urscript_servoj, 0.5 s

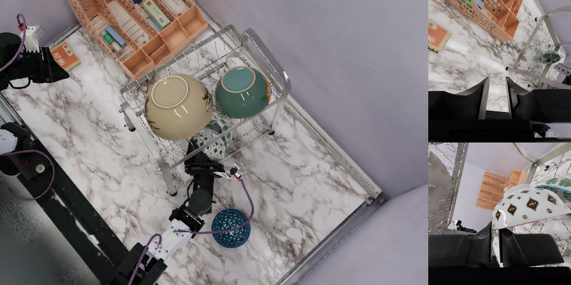R joints 11 95 42 55 -34 67, 405 -103 223, 71 70 1, 29 -28 -91, 9. L joints 20 52 59 -50 19 -29, 250 324 241, 75 -5 -65, 42 -73 54, 35. Camera 222 -401 1592, 16 19 -97, 75 -66 0
servoj([0.1847, 1.6655, 0.7403, 0.9540, -0.5936, 1.1624]) # right
rq_move(228) # right
servoj([0.3539, 0.9091, 1.0232, -0.8660, 0.3266, -0.5087]) # left
rq_move(150) # left

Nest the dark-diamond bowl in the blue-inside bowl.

servoj([0.0217, 1.4729, 0.9482, 0.1975, -0.8752, 0.5338]) # right
rq_move(255) # right
rq_move(148) # left
